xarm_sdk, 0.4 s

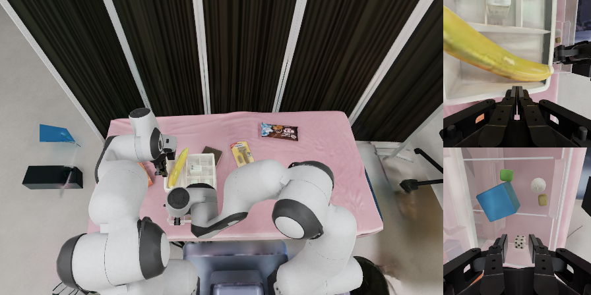R 287 241 122, 20 19 -96, -98 -2 -21, 29. L 409 284 246, -19 -6 -98, -98 -1 19, 2. Camera -99 26 1244, 53 1 -85, -1 -100 -2
right.set_servo_cartesian([287.2, 240.8, 121.9, -167.6, 10.5, -86.8])
right.set_gripper_position(288)
left.set_servo_cartesian([408.9, 283.8, 245.6, 169.1, -3.5, -88.8])
left.set_gripper_position(16)

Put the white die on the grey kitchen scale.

right.set_servo_cartesian([290.0, 252.5, 106.9, -168.2, 12.4, -86.8])
left.set_servo_cartesian([404.2, 283.4, 238.6, 167.9, -3.8, -88.9])
left.set_gripper_position(5)
